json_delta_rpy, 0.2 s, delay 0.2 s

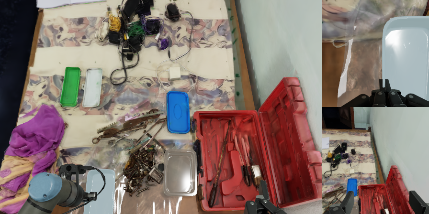R 256 -225 727, 81 -18 -56, -14 -98 11, 88. L 315 242 99, 2 -15 -99, 0 -99 15, 3. Camera 195 -25 1153, 42 -1 -91, -1 -100 0

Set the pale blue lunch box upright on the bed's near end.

{"left": {"position": {"x": 0.9, "y": -0.8, "z": -23.0}, "grip": 0.00}}
